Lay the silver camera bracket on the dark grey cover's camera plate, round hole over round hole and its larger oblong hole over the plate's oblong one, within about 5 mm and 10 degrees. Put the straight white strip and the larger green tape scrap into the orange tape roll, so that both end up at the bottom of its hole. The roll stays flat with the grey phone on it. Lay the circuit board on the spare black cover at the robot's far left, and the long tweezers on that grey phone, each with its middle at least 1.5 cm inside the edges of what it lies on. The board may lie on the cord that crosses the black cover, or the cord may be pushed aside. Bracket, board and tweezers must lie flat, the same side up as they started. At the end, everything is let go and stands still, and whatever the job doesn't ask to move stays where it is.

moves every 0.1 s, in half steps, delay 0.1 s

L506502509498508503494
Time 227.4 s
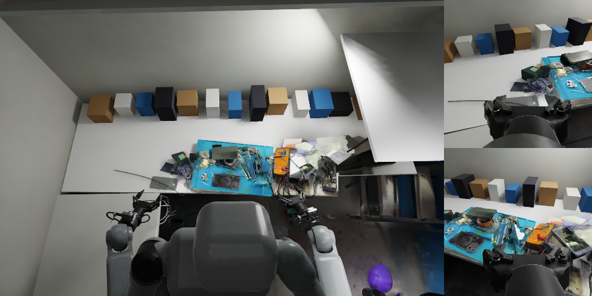C567 R572794321474558577595502530090e591728171 L408801318519560577597498477089e411754173

L511504515498518506494
L525508527495532511482
L535516534491542513485e363466568
L543518540489548516475e344452594
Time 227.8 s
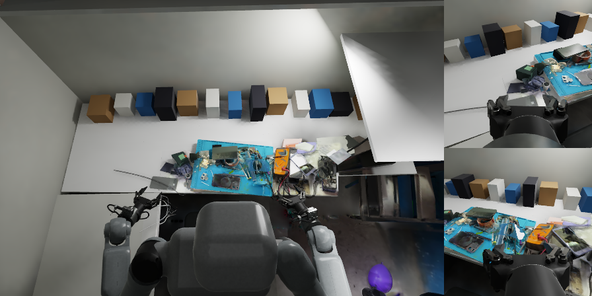C567 R572794321474558577595502530090e591728171 L411801322527564572592503462077e397752181

L545528534487550518482
L548530529485552519474
L547532528485550521482e381430646
L546532525484548523474e393408662
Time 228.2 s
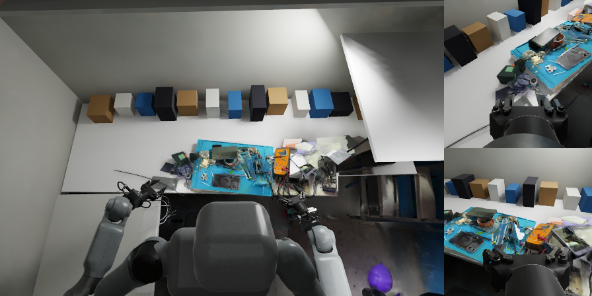C567 R572794321474558577595502530090e591728171 L420806329541574554572510431048e369742204

L550536520484548523482
L548538519485548526475
L544540514483546527484
L551544514483550532490e530614621
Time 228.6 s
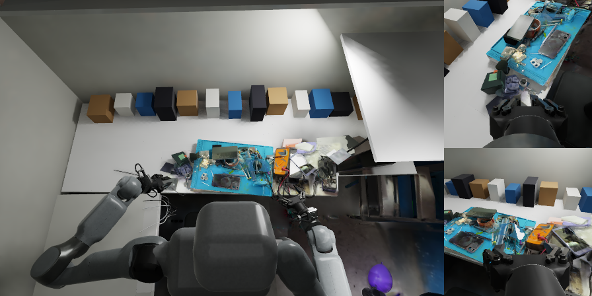C567 R572794321474558577595502530090e591728171 L429811333542584533546512412019e355729236

L569540526484556533500e549630644
L584540529486560534500e560614666
L588536532488558535500e567580671
L583532521494550530500
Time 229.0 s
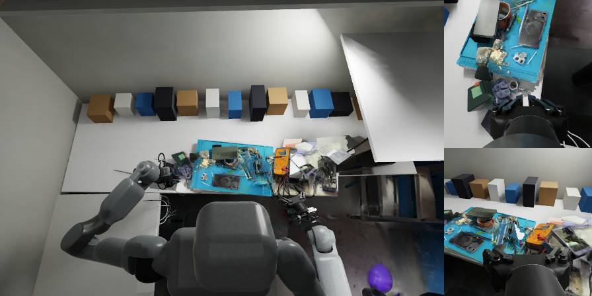C567 R572794321474558577595502530090e591728171 L440820336531594512511509401013e363747258

L574538510495544528500
L582542498493544527500
L584542498496546527500
L576538492498540523500e567492600
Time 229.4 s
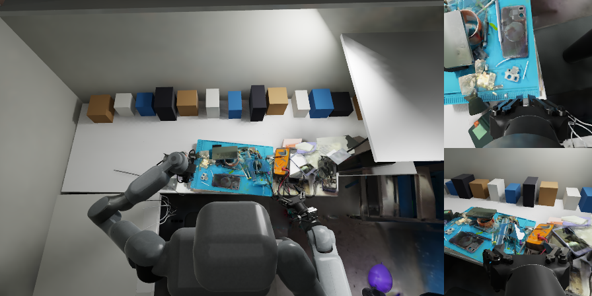C567 R572794321474558577595502530090e591728171 L456826339513599502477505403013e377754283

L568536486499534519500e562482587
L546528490500526514500
L534522490500518510500
L515512493501508506500
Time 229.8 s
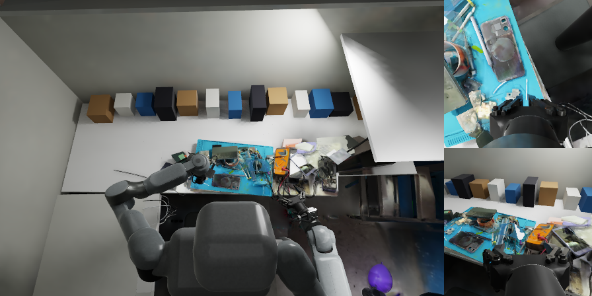C567 R572794321474558577595502530090e591728171 L469832337502600500456501410013e388753298

L505506493e504486515
L497502498e498484510
L494502498
L496504495
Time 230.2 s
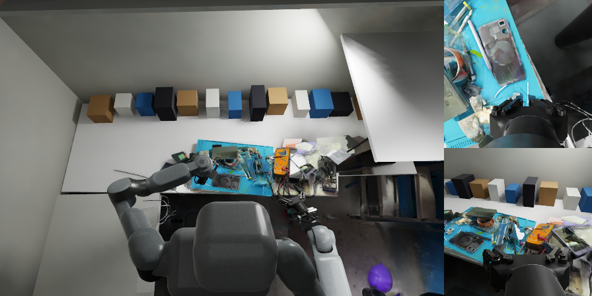C567 R572794321474558577595502530090e591728171 L470833337501600501454501411013e390752301

L498504496
L498504496
hold
hold
hold
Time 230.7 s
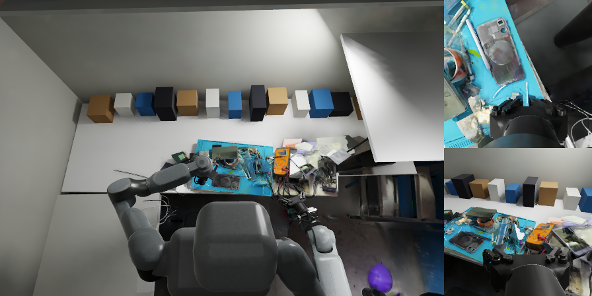C567 R572794321474558577595502530090e591728171 L470833336500600501454501411013e390752301

hold
L499504497
L501508496
L500512493
L499510494e498480513
L501510496e497474518
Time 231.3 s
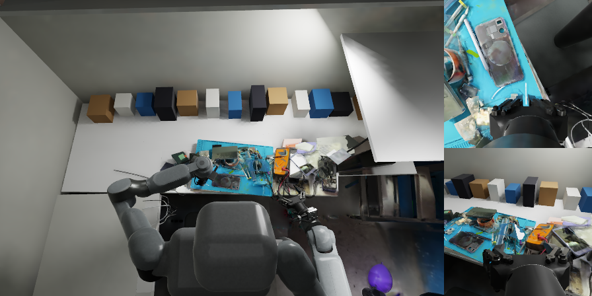C567 R572794321474558577595502530090e591728171 L470835335501600500454500411013e390752301

L496508502
L497512498
L499510497
L499512497e502488508
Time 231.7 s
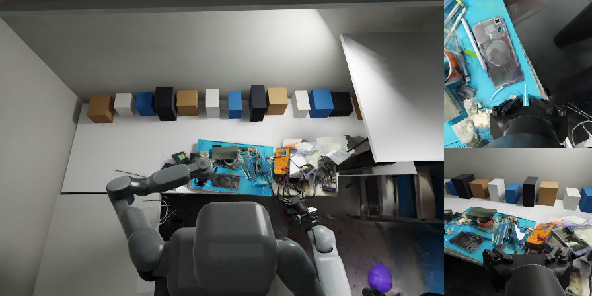C567 R572794321474558577595502530090e591728171 L470837335500600501454501411013e389749302

L500512500e502484511
L498506503
L500506500
L502508501
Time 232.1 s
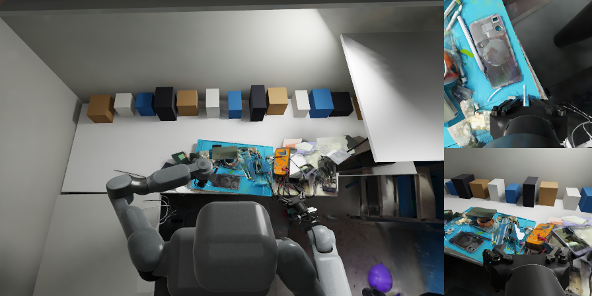C567 R572794321474558577595502530090e591728171 L470839335500600500454500411013e389748303

L503508499
L500500500
hold
L500498500
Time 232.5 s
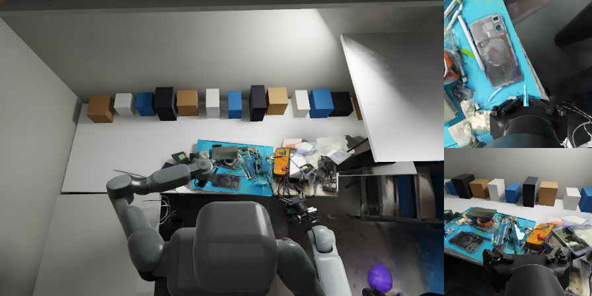C567 R572794321474558577595502530090e591728171 L470839335500600501454501411012e389748303

hold
L500502500
L500506500
L500508500500500500488
L500510500500500500488
L499508497500500500494
L499506497e501492506
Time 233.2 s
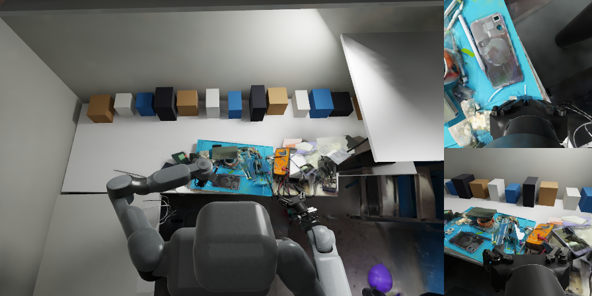C567 R572794321474558577595502530090e591728171 L470839335500600501454501411001e390748303

L499506497e501492506
L498506496
L498506496
L498506496
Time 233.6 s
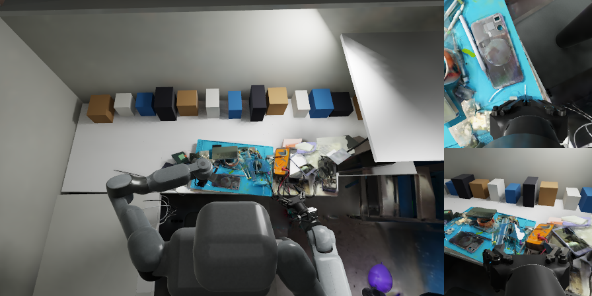C567 R572794321474558577595502530090e591728171 L470839335501600501454502411001e389747304

L498506496
L498506496
L498498496
L498490496
L498474496495500497500
L502460501495500489500
L503458509496500488500
L508462510498500489500e483474500
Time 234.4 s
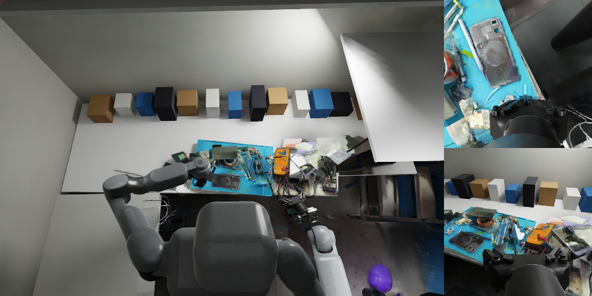C567 R572794321474558577595502530090e591728171 L469836333504600497454499411001e387745303

L508476510500500493500e492478504
L502490508
hold
hold
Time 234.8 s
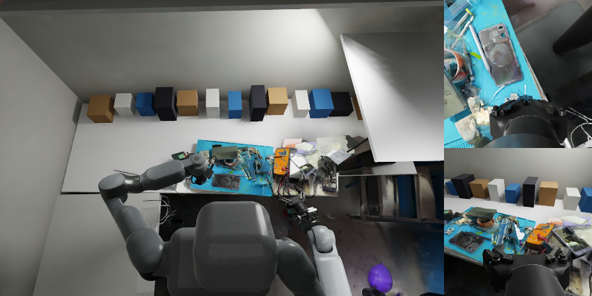C567 R572794321474558577595502530090e591728171 L470832335508600497454501411001e385742303

Le500474514
Le501446527
L495498504e504434532
Le509430533
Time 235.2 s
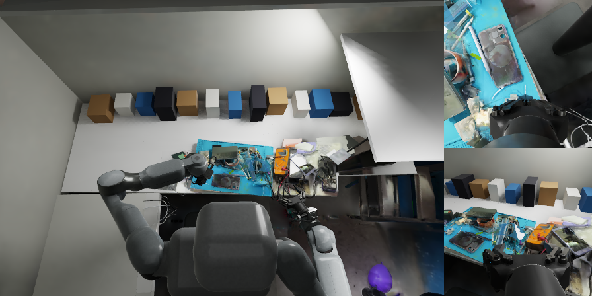C567 R572794321474558577595502530090e591728171 L470832335508600497454501411001e385736306

Le512424535
L494500501e518416537
L493500503e521410536
L491500503e526408535
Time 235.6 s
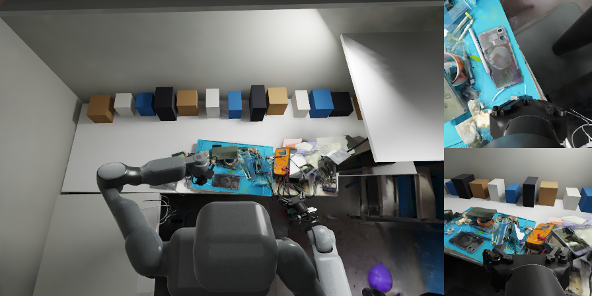C567 R572794321474558577595502530090e591728171 L471832334509600497453501412001e387725311

L489500505e530408533
L487500505e534408531
L488500506e541408529
L488500506e547410528
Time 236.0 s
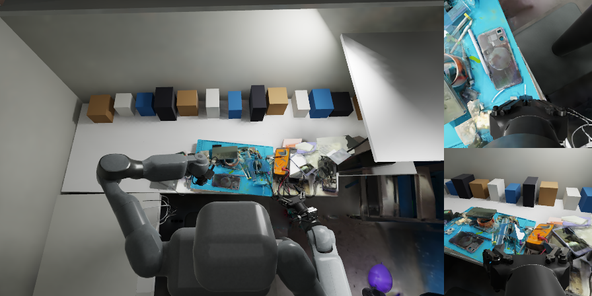C567 R572794321474558577595502530090e591728171 L471832334509600496453501412001e392712316

L490500508e551412525
L490498508e556414522
L490498508e560416519
L490498508e563418517
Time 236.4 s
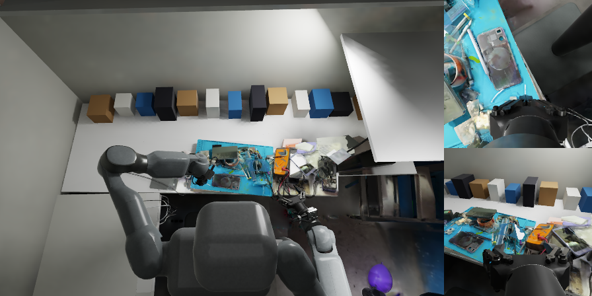C567 R572794321474558577595502530090e591728171 L471832334508600496453501412001e400700320

L490500508e567422515
L492498509e570428512
L492498509
L494498508
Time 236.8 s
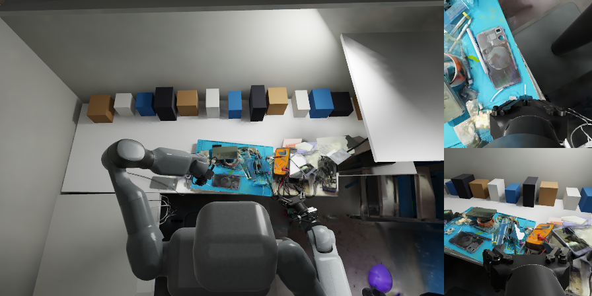C567 R572794321474558577595502530090e591728171 L471832334508600496453500412001e408690323

hold
hold
hold
hold
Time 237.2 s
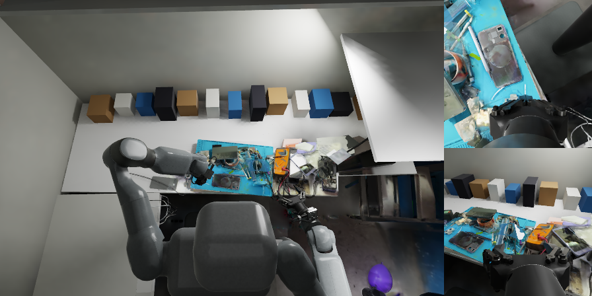C567 R572794321474558577595502530090e591728171 L470832335508600497454501411001e411688323

hold
hold
hold
hold
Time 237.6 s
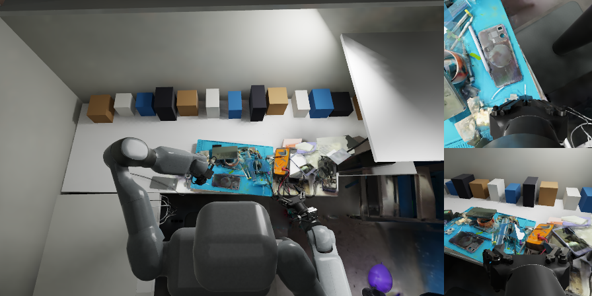C567 R572794321474558577595502530090e591728171 L470832335508600497454501411001e412687323

hold
L507498507501492498500
L517496514505484496500
L548490536509474494500
L579482550510470490500
L600476570514468488500e540510516
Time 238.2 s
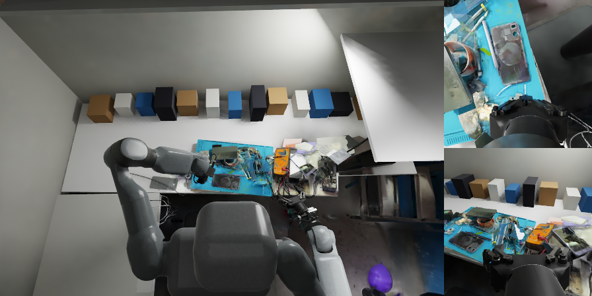C567 R572794321474558577595502530090e591728171 L474831339509600502467505406001e412689323

L603474576512468489500e558506518
L604472577513472492500
L602474578514470490500
L589478562511472488500
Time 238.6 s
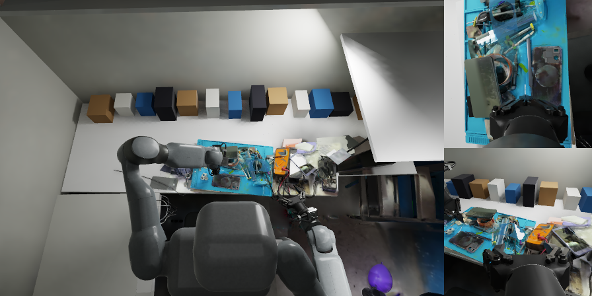C567 R572794321474558577595502530090e591728171 L492827354513598514490515402001e421692327

L576482553510472490500e553502508
L554486535507478493500e553484505
L527490524507486497500
L501500513503492499500
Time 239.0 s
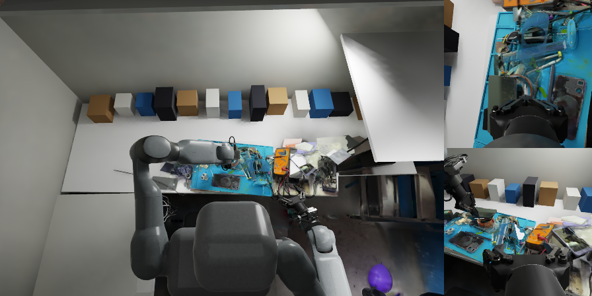C567 R572794321474558577595502530090e591728171 L506824362516596522507521402001e430693328

L504500501e510494500
L506498499e508492498
hold
hold
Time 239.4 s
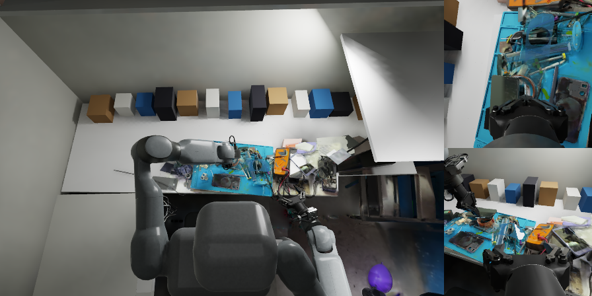C567 R572794321474558577595502530090e591728171 L506823364516596523511522403001e431693328

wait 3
L507512507500502500500
L514526515500504500500
L510536510
L502538504e527512504
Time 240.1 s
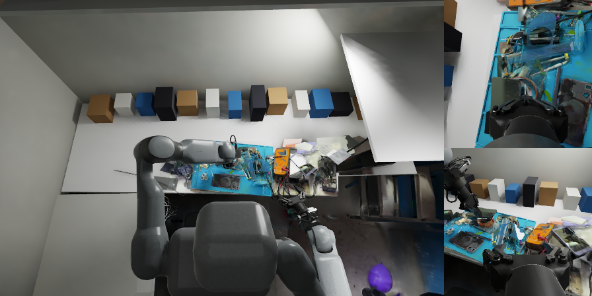C567 R572794321474558577595502530090e591728171 L508826366516596523509522403001e433695329

L500530500e523506502
L500522500
L499512502500500500514
L501508498500502500509
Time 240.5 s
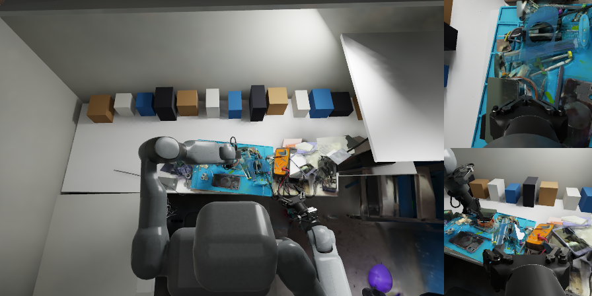C567 R572794321474558577595502530090e591728171 L508832366516596523509522403002e436697329

L501502498500502500506
L501502498
hold
hold
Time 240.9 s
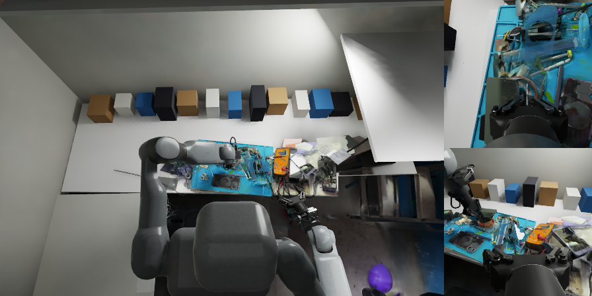C567 R572794321474558577595502530090e591728171 L508832366516596523509522403009e437697329

hold
L501478498
L501456498
L510452492496504499500
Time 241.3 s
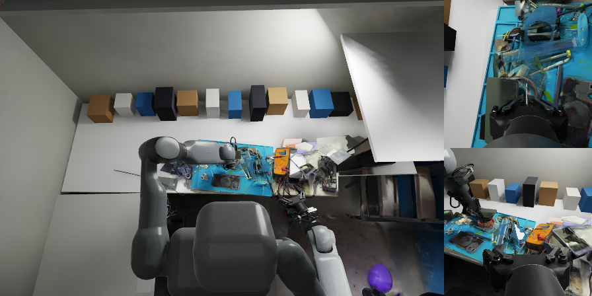C567 R572794321474558577595502530090e591728171 L507830366516596523508522403009e437696329

L525462481491508496500
L543476462488512496500
L555486448486514495500
L566500436485516494510
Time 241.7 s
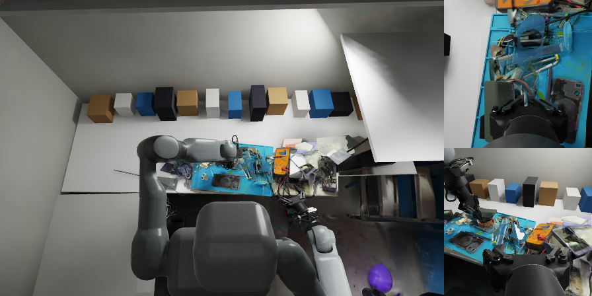C567 R572794321474558577595502530090e591728171 L510826360517598514502514401009e437692329

L565510435483516496510
L556524444483514496508
L549528458485510494500
L530526477491506496500
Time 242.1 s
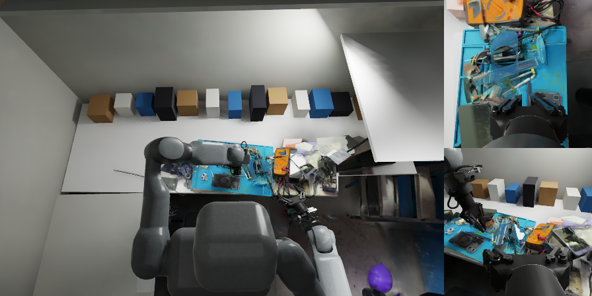C567 R572794321474558577595502530090e591728171 L519829349519598503492504400018e441698330

L522522489495502497500
L517510497
L513498499
L512490501
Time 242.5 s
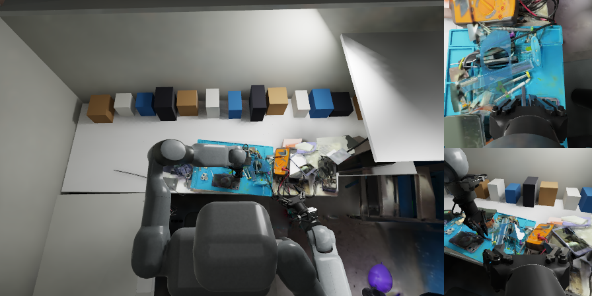C567 R572794321474558577595502530090e591728171 L522835345519598498489500401018e441706330

L512492501
L512492501
L510492500
L507494500
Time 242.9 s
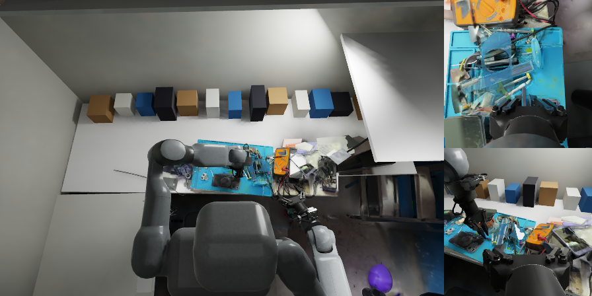C567 R572794321474558577595502530090e591728171 L523834346520598498490500401018e441706330

L503496499
L502498501
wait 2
L501508503
L499518504
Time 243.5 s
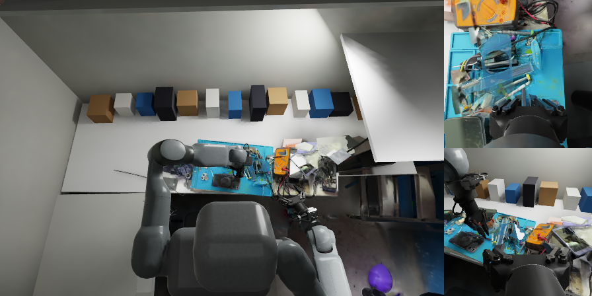C567 R572794321474558577595502530090e591728171 L523834345520598497490500401018e441706330

L499520502
L498518499
L498514499
L498516499
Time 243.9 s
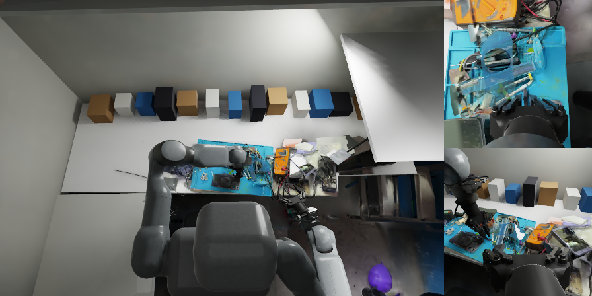C567 R572794321474558577595502530090e591728171 L523837346521598498490500401018e441709330

L498516499
L501514498
L501510498500500500482
L501508498500500500482
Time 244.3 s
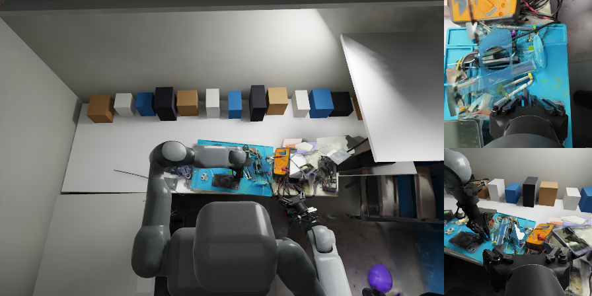C567 R572794321474558577595502530090e591728171 L523839346521598498490500401015e441711330

L498506496500500500489
L498506496500500500493
L498506496500500500493
L498506496500500500493
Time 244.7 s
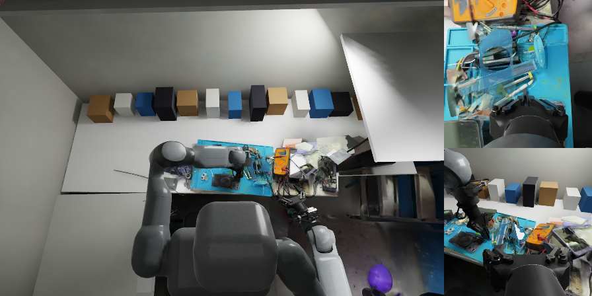C567 R572794321474558577595502530090e591728171 L523839347521598498490500401008e441712330

L498506496
L498506496
L498506496
L498506496
L497488498
L498470499
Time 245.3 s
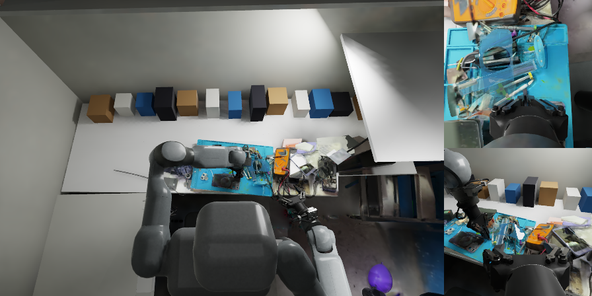C567 R572794321474558577595502530090e591728171 L523839346521598498490500401008e440711330

L497450515498498499493
L494442530498496499493
L483442556500492500493e499444497
L480444574502492501493e505446496
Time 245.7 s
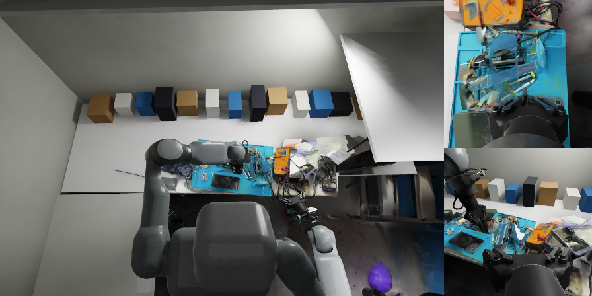C567 R572794321474558577595502530090e591728171 L522831349521598497491499400008e438706330

L464460597505492503493
L460472604503492502493
L462486593502492501493
L466496581503492502493
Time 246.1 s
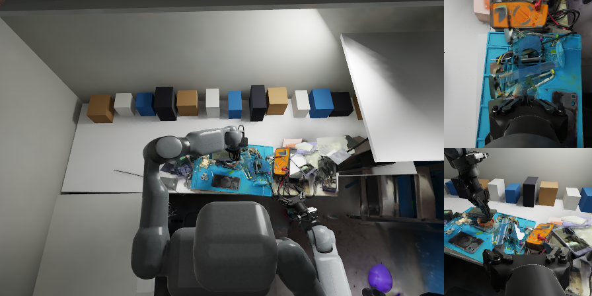C567 R572794321474558577595502530090e591728171 L519820367523597499497499400008e439699330

L473512552501494503493
L482524533501496503493
L486526517
L492524504
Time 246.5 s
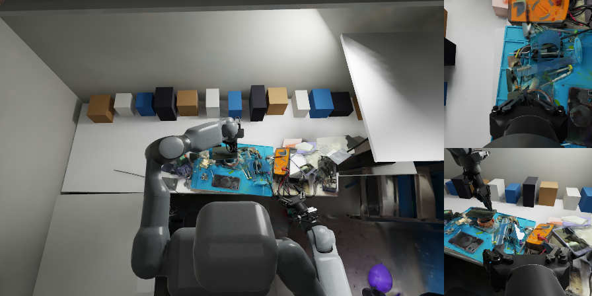C567 R572794321474558577595502530090e591728171 L515821377522598501500500400008e440701330

L496516499499500502514
L497510498499500502511
L501502498500500500508
hold
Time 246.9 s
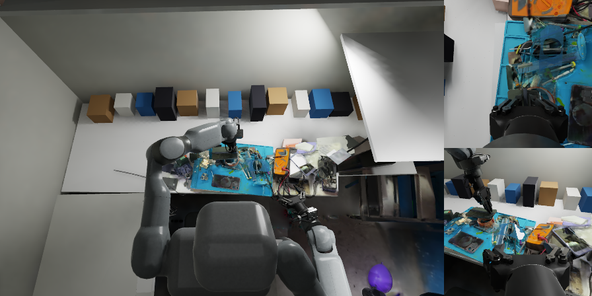C567 R572794321474558577595502530090e591728171 L514824377521598500501500400017e440703330

hold
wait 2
L500490500
L500478500
L497470486499484502500
